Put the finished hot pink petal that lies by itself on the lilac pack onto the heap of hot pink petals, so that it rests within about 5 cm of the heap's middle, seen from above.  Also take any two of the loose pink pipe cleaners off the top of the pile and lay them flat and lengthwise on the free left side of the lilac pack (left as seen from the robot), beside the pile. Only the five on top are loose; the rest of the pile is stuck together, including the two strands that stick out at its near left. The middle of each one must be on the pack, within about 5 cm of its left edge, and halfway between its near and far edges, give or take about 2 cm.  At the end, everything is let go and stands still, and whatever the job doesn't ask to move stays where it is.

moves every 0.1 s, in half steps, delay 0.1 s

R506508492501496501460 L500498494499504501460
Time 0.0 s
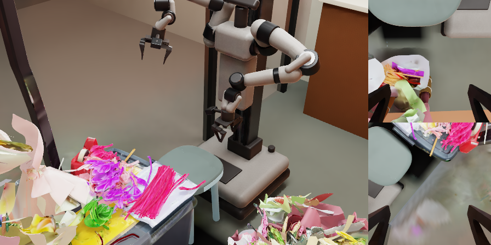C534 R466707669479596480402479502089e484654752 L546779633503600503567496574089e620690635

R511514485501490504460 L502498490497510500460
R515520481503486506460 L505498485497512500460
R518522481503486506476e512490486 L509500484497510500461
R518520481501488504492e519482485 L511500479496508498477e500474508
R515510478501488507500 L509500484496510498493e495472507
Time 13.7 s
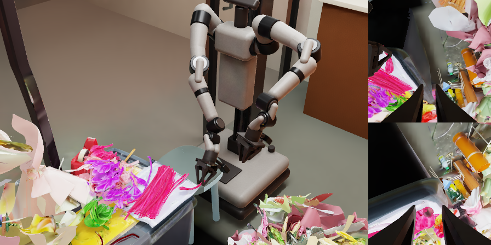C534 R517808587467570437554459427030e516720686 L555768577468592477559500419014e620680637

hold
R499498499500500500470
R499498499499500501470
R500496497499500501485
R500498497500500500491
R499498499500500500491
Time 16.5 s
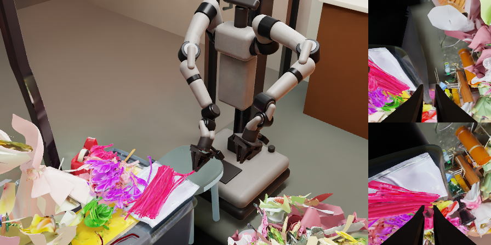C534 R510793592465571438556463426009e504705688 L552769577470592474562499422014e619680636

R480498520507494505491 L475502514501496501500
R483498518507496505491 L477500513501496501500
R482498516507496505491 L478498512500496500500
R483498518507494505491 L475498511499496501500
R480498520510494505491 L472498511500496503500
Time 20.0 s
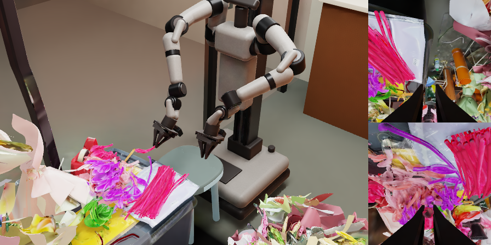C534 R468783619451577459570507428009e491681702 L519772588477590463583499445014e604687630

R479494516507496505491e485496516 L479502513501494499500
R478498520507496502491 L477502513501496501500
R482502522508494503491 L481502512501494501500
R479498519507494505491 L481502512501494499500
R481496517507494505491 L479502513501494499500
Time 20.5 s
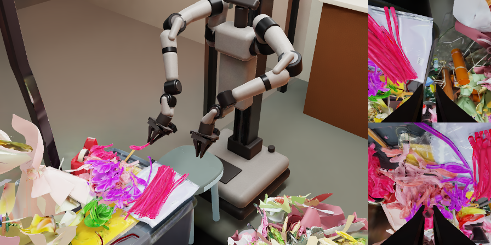C534 R461781623449577462570513430009e489680705 L514773590478590462586499448014e601689629

R481496517507496505491 L478504512
R481496515507496505491 L485504508500494500500
R484496515507494505491e488498514 L487504506500494500500
R481496515505494503491e486500515 L487504509
R481498517504498502491 L487504509503496500500
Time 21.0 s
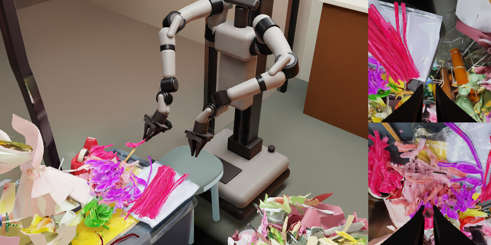C534 R456779626446576464572518433009e488678707 L509773591479589460587499451014e598691629

R491506516507496502491 L490502504
R494504511507496502491 L493502504501494499500
R492500510505496503491 L493502507
R490498509504496502491 L493502507
R488498511e491500511 L494502503500496500500
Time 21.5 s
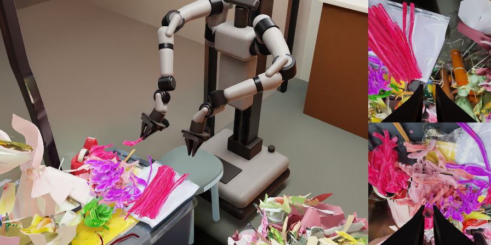C534 R454779629446577466572521434009e487678708 L506773593480590460589499454014e596692628

R490498509504498502491e489502512 L496502501
R494502508 L494502505
R499510511506496500491 L494502505
R500508508506496500491 L496502504501496499500
R498504510504496502491 L497502503
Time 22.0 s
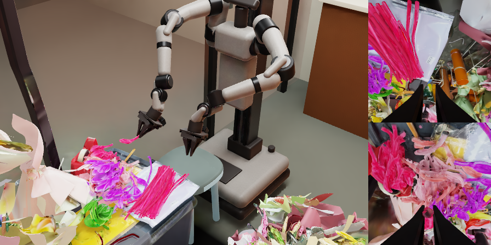C534 R450777630445576467572524434009e486677710 L504774593480589460589499455014e595693628

R498504510 L496502504
R492502510504498502491 L496502504501496499500
R495500507 L496502504
R498500507504496502491 L496502504
R494500508504496502491 L496504504500496500500
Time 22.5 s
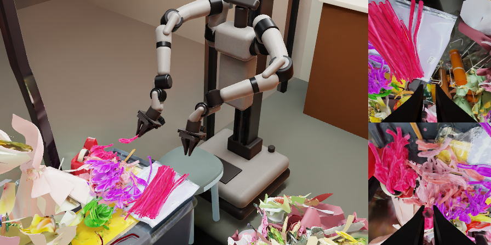C534 R449778631444576468572525435009e485677711 L502774594481589459590499456014e593693628

R495502507504496502491
R498502504e493504507 L501502504
Re493504507 L503502506
R500504506 L503502506
R508510506 L503502503
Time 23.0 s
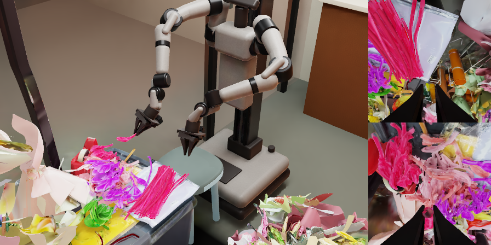C534 R447776631443575467572527435009e485677712 L502774593482589458591499458014e593694628

R508510506
R507508505
R505506503
hold
hold
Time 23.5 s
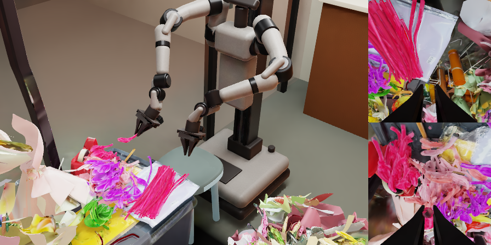C534 R448777632444576468572527436009e485677712 L502774594482589459591499458014e593694628

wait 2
R491500505 L490506498
R484498509 L482514495
R475498511 L476520494500498500500
R474496510 L475518493
R475496509500502500491 L474518491499498501500
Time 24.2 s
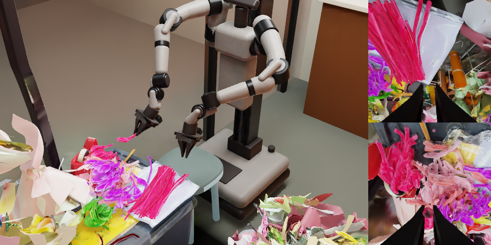C534 R446778634444577468573527437009e484677712 L499777594482590460591500459014e589696628

R474496510 L475516490499496501500
R474496510 L476518492
R480496507 L482510492
R480496507 L482510492496498501500
R477496507501502501491 L478512487
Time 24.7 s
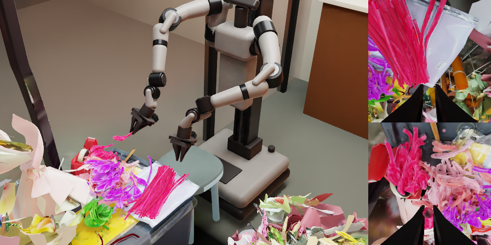C534 R442777636444577469573528437009e483677714 L494781593483590459592500461014e584701628

R474496510 L477518489497496500500
R473494508 L474518491
R477496510 L473518494499498501500
R472496511 L475516493
R472496511 L476518492499498501500
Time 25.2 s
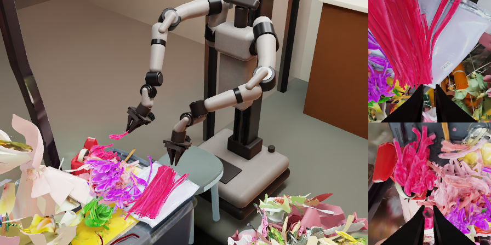C534 R437777638443577470572529437009e483677714 L488785591484589457593500464014e577705629

R480496507 L481512493
R481500503e491508508 L479512497
R479502500e491512505 L476514494499500501500
R474504501 L478518493499498501500
R477502502 L477520499
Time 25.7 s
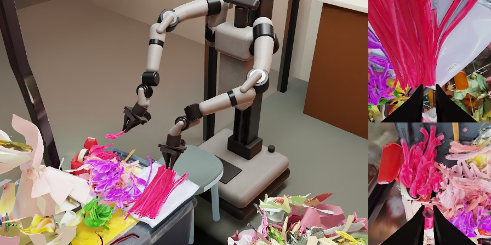C534 R433778640443577470572529437009e481679716 L484789589485589456594499466014e572708631

R483502499 L479518497499500501500
R483500496 L480514496
R485500495499502501491 L482512498499500501500
R486498496 L483510496
R489500497 L485510498
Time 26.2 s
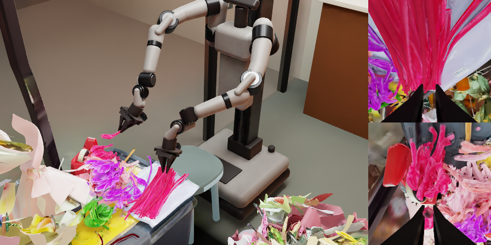C534 R428779641442576471571530436009e481681715 L479792588485588455595500468014e566712633

R492498494 L490508498
R495500491 L494508500
R495502488 L497510497
R492504488 L497510497
R493502490 L497510500
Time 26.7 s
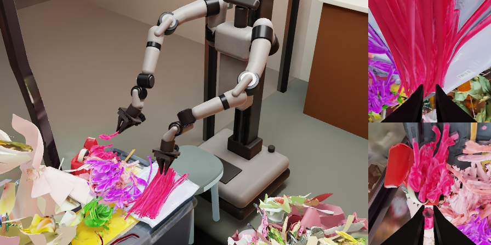C534 R426780641442576472571530436009e480683715 L478795588485588455595500468014e564713634

R493502490 L497510500
R493502490 L497510497
R493502490 L499508496
R493504490 L499508499
R493502490 L497508500
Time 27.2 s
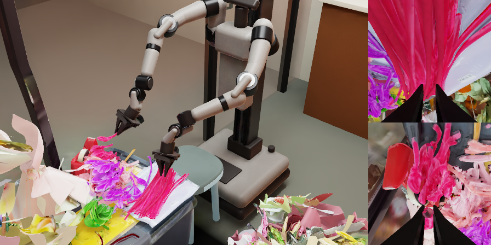C534 R424782640442576472571530436009e480685713 L478797588485588455595500468014e562714635

R495502491 L497510500
R493504490 L497510497
R493504490 L497510497
R495502491 L499508499
R498498491 L497504500
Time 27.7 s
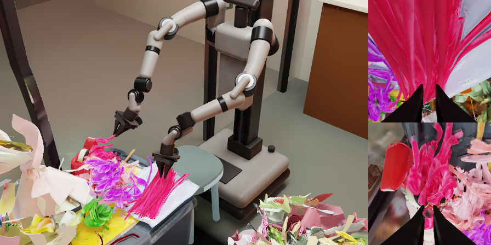C534 R423783639442576472571530436009e481687712 L477799588485588455595500468014e561715635

R498496491
R499496493
R500496494
R500496494
R500494494
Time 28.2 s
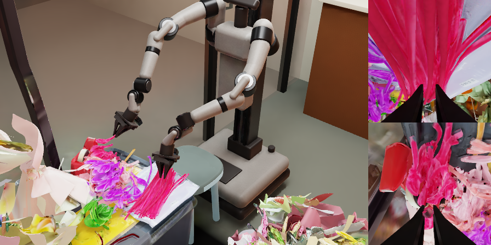C534 R422784639442576472571530436009e481688712 L477799588485588455595500468014e561715636

R500496494
R499496496
R499496496
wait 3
R496504496 L500504500
R492508491 L500506500
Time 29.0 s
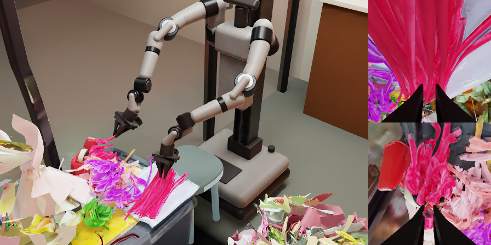C534 R422783638442576471571529436009e481688711 L477799587485588455594500467014e561715636

R493514493501500501491 L501508501500498500500
R499518496 L501508501
R500516494 L500506500
R497512494501500501491 L500504497
R496510496 L499502496
